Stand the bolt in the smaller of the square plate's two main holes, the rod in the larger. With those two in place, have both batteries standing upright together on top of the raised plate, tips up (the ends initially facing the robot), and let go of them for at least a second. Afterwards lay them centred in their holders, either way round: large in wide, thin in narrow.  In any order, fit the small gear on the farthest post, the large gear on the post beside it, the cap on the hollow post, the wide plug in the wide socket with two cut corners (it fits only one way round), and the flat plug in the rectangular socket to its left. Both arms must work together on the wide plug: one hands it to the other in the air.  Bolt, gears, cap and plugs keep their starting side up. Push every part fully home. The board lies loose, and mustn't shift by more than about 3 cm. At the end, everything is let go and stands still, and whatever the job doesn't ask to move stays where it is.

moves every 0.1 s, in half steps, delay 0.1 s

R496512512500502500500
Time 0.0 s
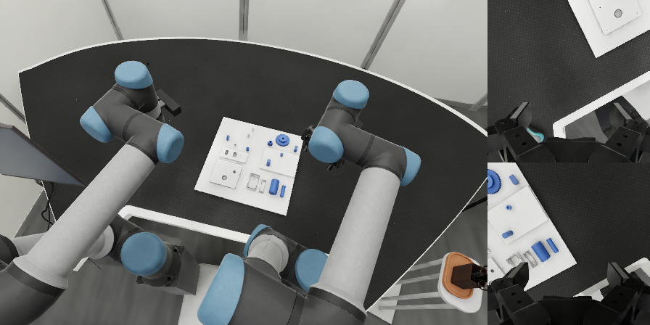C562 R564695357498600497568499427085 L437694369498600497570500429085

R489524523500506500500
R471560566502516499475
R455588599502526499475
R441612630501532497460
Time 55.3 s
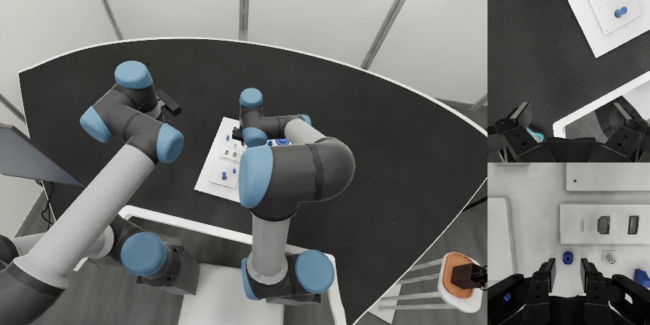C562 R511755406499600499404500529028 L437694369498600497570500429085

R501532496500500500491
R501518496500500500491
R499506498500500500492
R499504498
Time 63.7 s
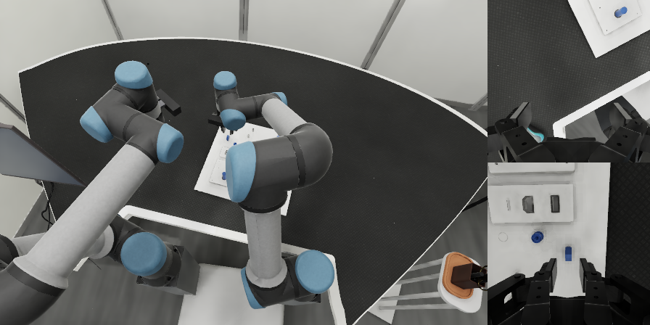C562 R489748420500600500405500531026 L437694369498600497570500429085

R500546500
R501554497
R501550497
R501532496498500501491
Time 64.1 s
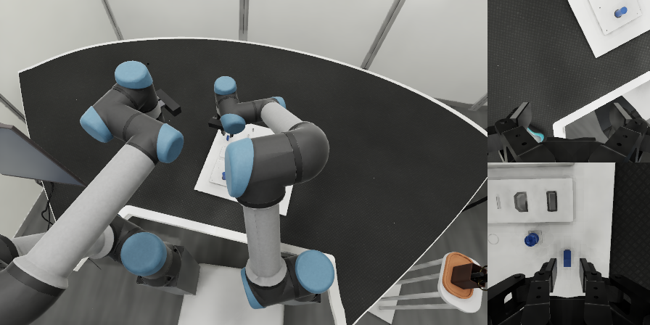C562 R489755420500600500405500531026 L437694369498600497570500429085

R501518496498500501491
R501506496500500500492
R501504497
R501504497
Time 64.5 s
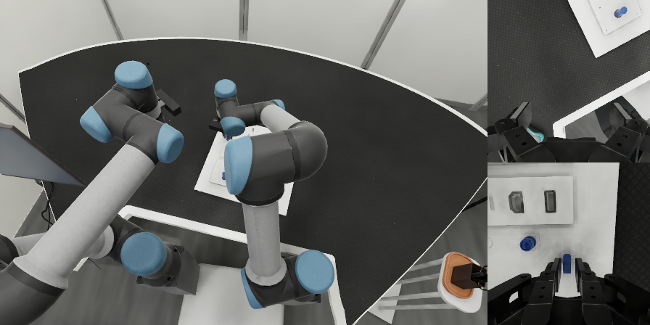C562 R489758420500600500405500531017 L437694369498600497570500429085

R501502497
hold
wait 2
R502502499500500500489
R502502499500500500489
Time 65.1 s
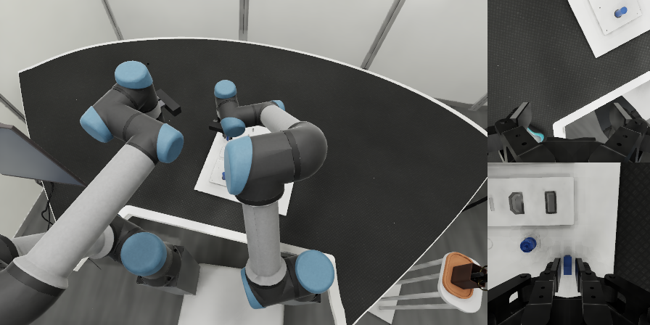C562 R489758420500600500405500531017 L437694369498600497570500429085

R500500500500500500483
R500500500500500500491
R500494500500500500491
R500486500500500500491
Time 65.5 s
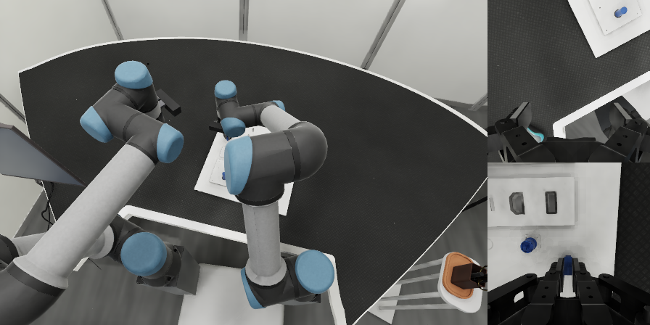C562 R489758420500600500405500531009 L437694369498600497570500429085

R499468492
R498450484
R496454448
R494468419500496500491
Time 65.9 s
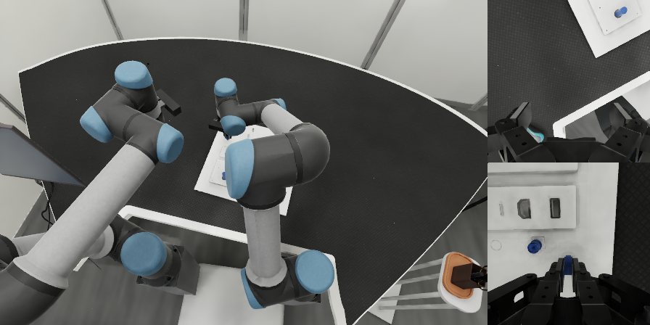C562 R489755418500600499405500531009 L437694369498600497570500429085

R492496409
R493510424
R494518455
R497512480
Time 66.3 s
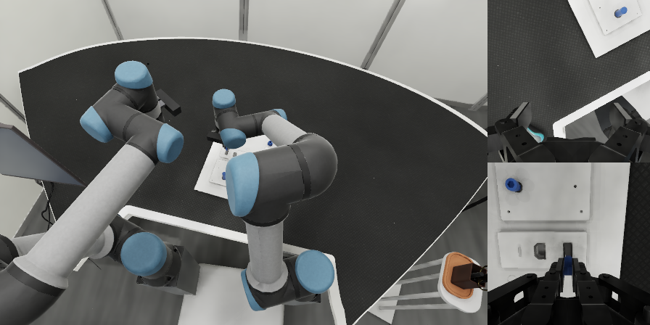C562 R489753404500600499404501529009 L437694369498600497570500429085

R496504499
hold
hold
hold
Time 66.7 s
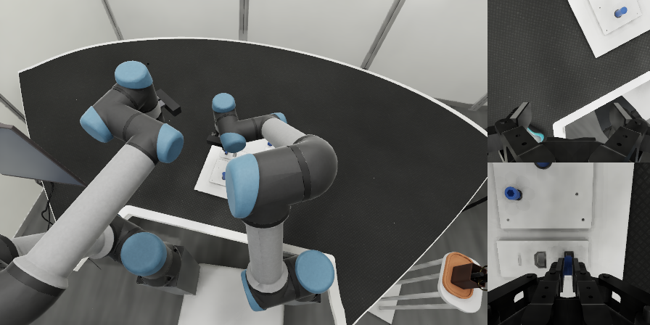C562 R488755401500600499404500529009 L437694369498600497570500429085

hold
R497500499
R499504498
R499506498
R499504498
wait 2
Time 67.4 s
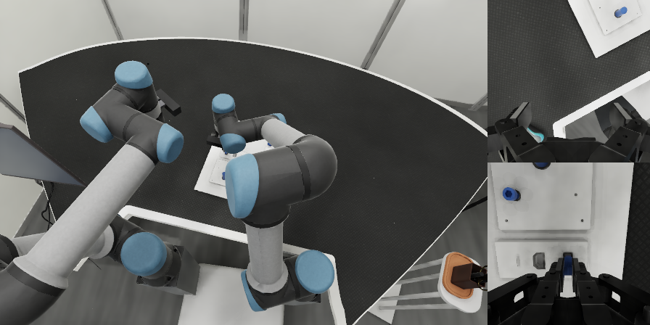C562 R488755401500600500404500529009 L437694369498600497570500429085

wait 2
R502504499
R502504499
R502504499
R500504500
R500504500
R500504500
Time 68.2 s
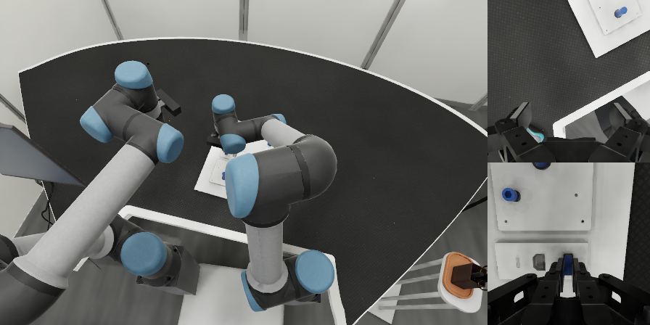C562 R488756401500600499404500529009 L437694369498600497570500429085

R500504500
R500504500
hold
hold
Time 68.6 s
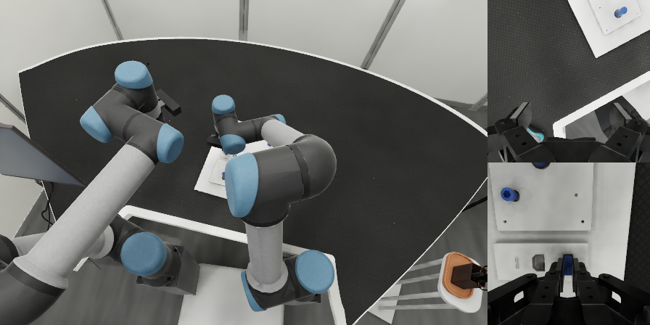C562 R488757401500600499404500529009 L437694369498600497570500429085

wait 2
R500504500
R500504500
R500508500
R500508500
R500508500
R500504500
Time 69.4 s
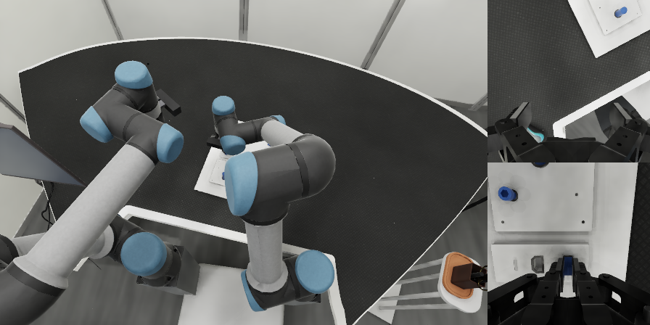C562 R488758401500600499404500529009 L437694369498600497570500429085

hold
hold
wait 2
R500500500502498499514
R500500500502498499509
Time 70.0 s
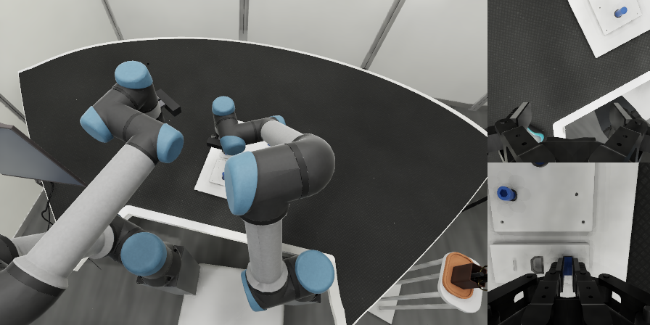C562 R488758401500600499404500529009 L437694369498600497570500429085

R500500500500500500509
hold
hold
hold
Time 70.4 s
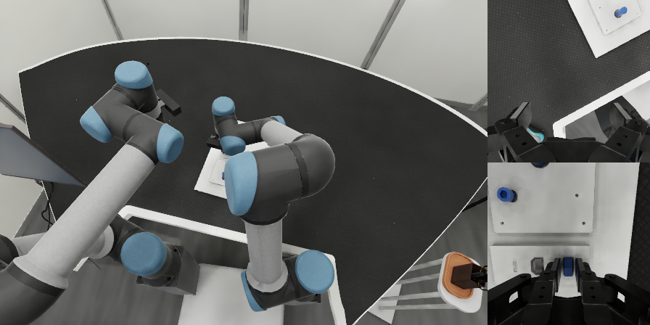C562 R488759401500600499404500529017 L437694369498600497570500429085

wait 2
R501490502
R501482502
R501458502
R501438502
R513440506503494501500
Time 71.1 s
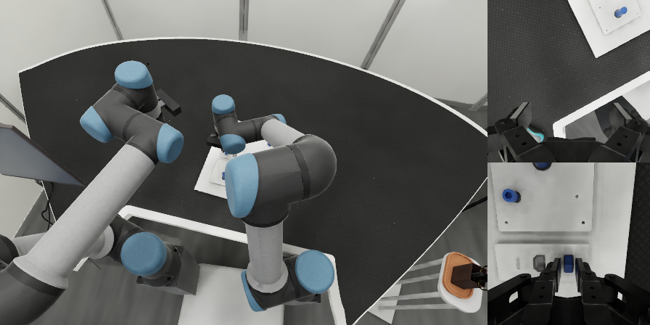C562 R488756401500600499404501529017 L437694369498600497570500429085

R524458508503488501500
R570480521503470501500
R607488529500456500500
R641494536500442500500
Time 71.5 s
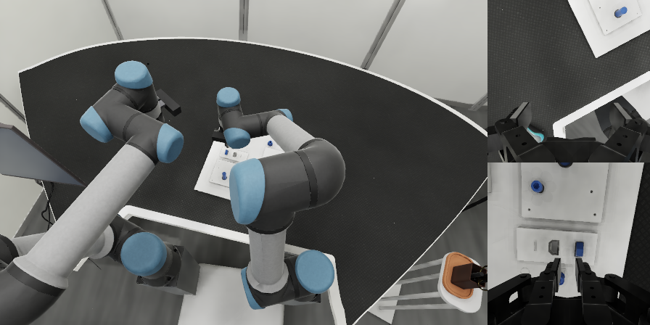C562 R495748403500600500402500517017 L437694369498600497570500429085

R645496536500440500500
R650498537500438500500
R648498537500440500500
R617496529500452500500
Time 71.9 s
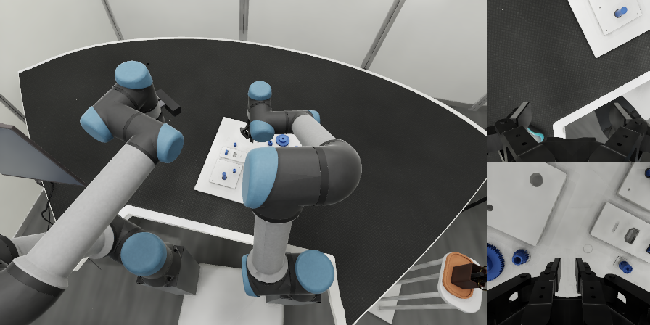C562 R518748409500600500401500484017 L437694369498600497570500429085

R587496522500464500500
R542498510500482500500
R519500506500492500500
R503500501
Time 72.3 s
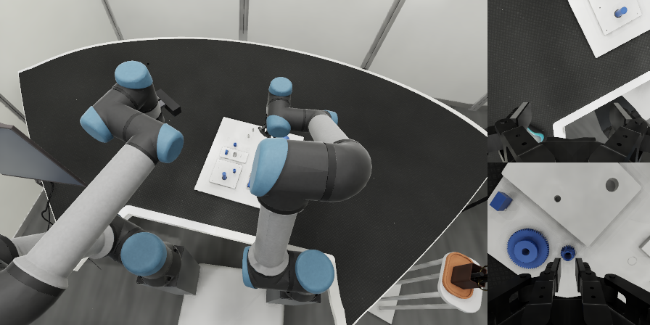C562 R536748413500600500408500460017 L437694369498600497570500429085

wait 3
R500504500500500500507
R500510500500502500507
R499528498500502500509
R501546497
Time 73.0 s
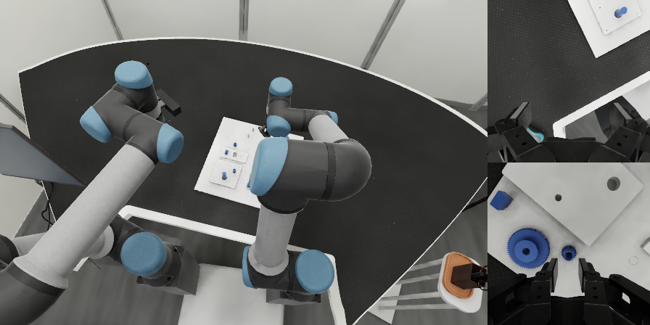C562 R536749414500600500408500460024 L437694369498600497570500429085

R501554497
R499550498
R499532498
R499518496
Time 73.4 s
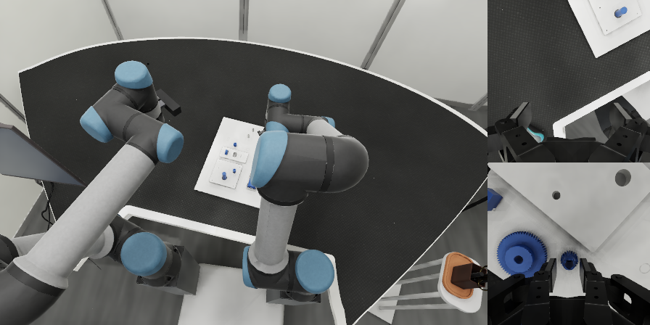C562 R536757414500600500408500461027 L437694369498600497570500429085

R499506496
R499504496
R499504498
R499504498
hold
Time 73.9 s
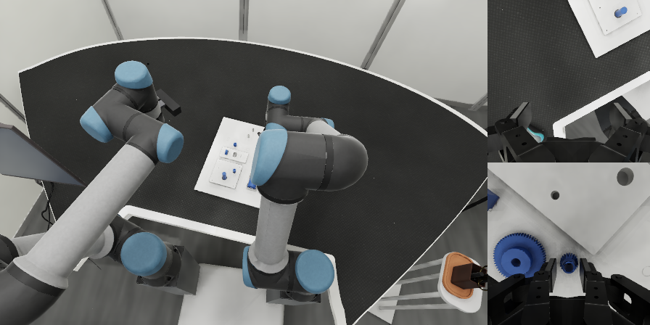C562 R536758414500600500408500461027 L437694369498600497570500429085

hold
hold
R500500500500498500492
R500500500500498500492
R500500500500500500484
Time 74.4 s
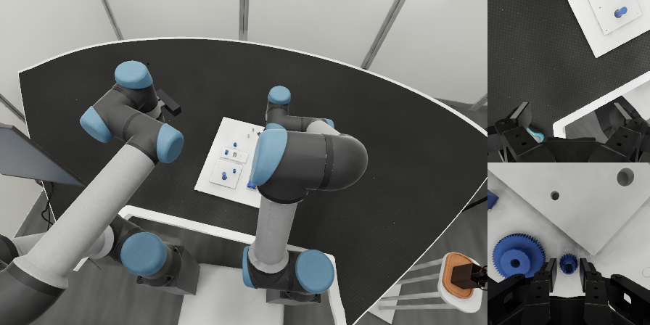C562 R536758413500600500408500460023 L437694369498600497570500429085

R500500500500500500492
R500500500500500500481
R500500500500500500486
R500492500500500500486
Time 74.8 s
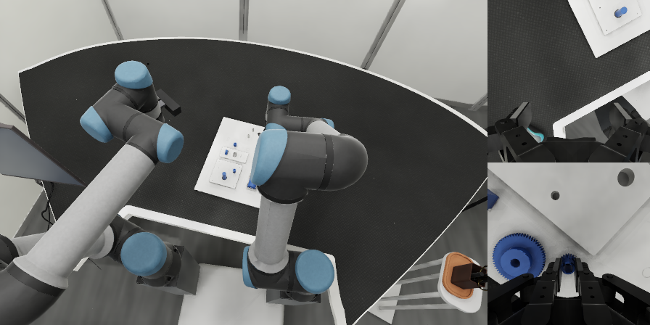C562 R536758413500600500408500460014 L437694369498600497570500429085

R500486500500500500486
R490462508500494500490
R482444520500490500490
R447444553503472501490
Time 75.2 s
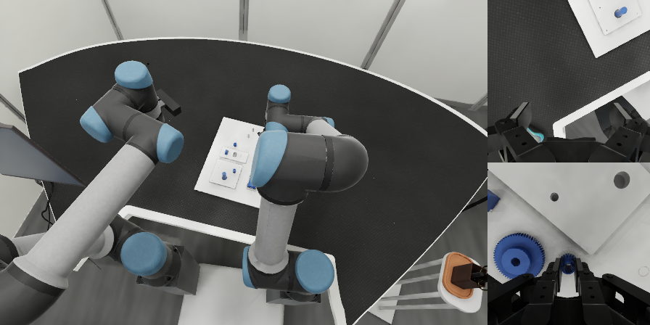C562 R535755414500600499409500459014 L437694369498600497570500429085

R421460580503458501490
R408486591503452501490
R417502582500456500490
R450512548500472500490
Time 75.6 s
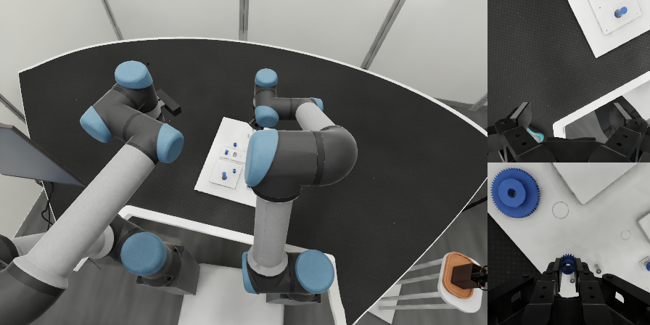C562 R522750426500600499421499438014 L437694369498600497570500429085

R475510524500486500490
R496504506
R498502505
R499498504
